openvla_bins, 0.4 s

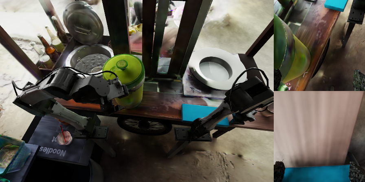R 579 168 870, -16 56 81, -15 80 -59, 77. L -71 33 599, 62 12 78, 27 89 -36, 85. Camera 855, -3 -55 -83

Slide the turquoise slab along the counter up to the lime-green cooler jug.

107 123 132 127 128 127 213 154 155 141 123 124 146 216
